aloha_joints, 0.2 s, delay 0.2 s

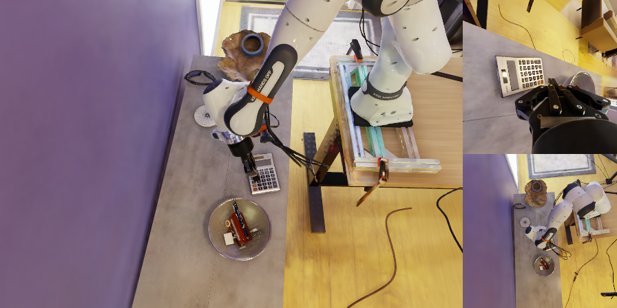R joints 15 32 9 -119 39 129 -16, 426 310 85, -41 44 -80, -4 87 50, 4. Camera 502 736 1058, 1 -46 -89, -100 -3 1
[0.255, 0.556, 0.159, -2.071, 0.685, 2.257, -0.275, 0.04]

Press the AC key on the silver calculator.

[0.312, 0.631, 0.129, -1.953, 0.593, 2.175, -0.129, 0.00]
